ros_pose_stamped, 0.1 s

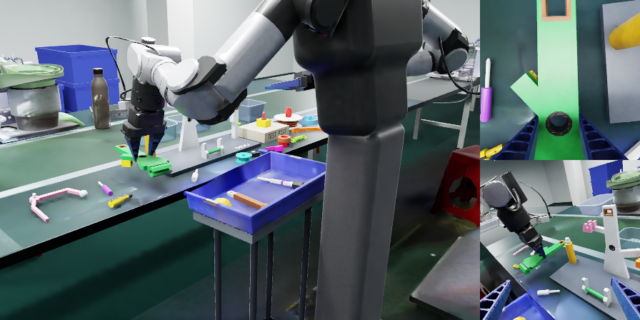R 267 -36 243, 64 77 -4, 74 -63 -23, 103. L 419 329 74, 29 1 -96, -6 -100 -3, 42. Camera -569 1004 473, 64 -69 -33, -73 -68 1
right_pose: {position: {x: 0.2673, y: -0.0357, z: 0.2427}, orientation: {x: -0.682, y: -0.229, z: -0.591, w: 0.365}}
right_gripper: {position: 0.1034}
left_pose: {position: {x: 0.4194, y: 0.3291, z: 0.0740}, orientation: {x: -0.989, y: 0.032, z: -0.147, w: 0.008}}
left_gripper: {position: 0.0421}

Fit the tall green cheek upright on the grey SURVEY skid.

right_pose: {position: {x: 0.2673, y: -0.0356, z: 0.2428}, orientation: {x: -0.682, y: -0.229, z: -0.591, w: 0.365}}
left_pose: {position: {x: 0.4215, y: 0.3330, z: 0.0740}, orientation: {x: -0.983, y: 0.046, z: -0.174, w: 0.021}}
left_gripper: {position: 0.0000}
